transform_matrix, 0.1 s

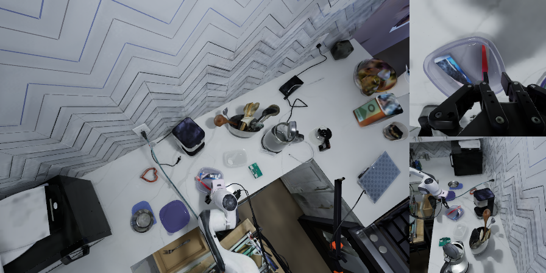R 446 -174 95, 26 6 -96, -25 97 -1, 27. Camera 426 -112 1348, 24 -18 -95, -60 -80 0
matrix: -0.933 -0.246 0.263 0.446 -0.239 0.969 0.060 -0.174 -0.270 -0.007 -0.963 0.095; gripper: 0.027

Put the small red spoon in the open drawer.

matrix: -0.936 -0.244 0.252 0.449 -0.235 0.970 0.063 -0.178 -0.260 0.000 -0.966 0.091
